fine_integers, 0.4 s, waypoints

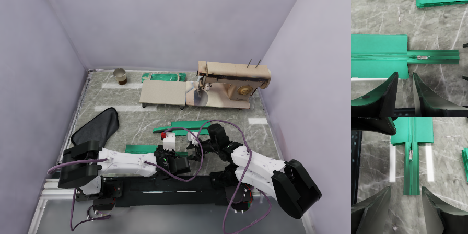R 134 -111 54, 9 89 -46, 99 -11 -1, 49. L 124 -8 69, 74 -8 -67, -11 -99 -1, 25. Camera -134 -8 861, 51 -7 -86, -9 -100 2
13366,-11055,5430,-16466,-14683,-9937,4866,12395,-795,6908,28303,-1687,12698,2533

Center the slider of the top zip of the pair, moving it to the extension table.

14164,-10901,2294,-14648,-14184,-10553,4763,13019,-1610,6529,28498,-1961,12653,2430
